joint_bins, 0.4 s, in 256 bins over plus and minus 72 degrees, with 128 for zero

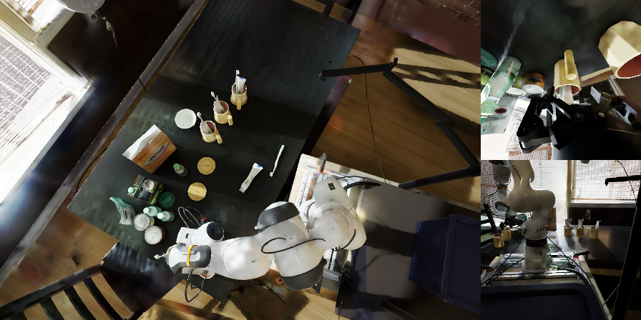R joints 41 32 -3 -118 117 171 -123, 527 348 120, 38 44 -81, -74 67 2, 88. Camera 321 139 1337, 8 -23 -97, -95 -32 0

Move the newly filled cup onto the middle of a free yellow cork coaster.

127 128 129 128 126 129 129 255
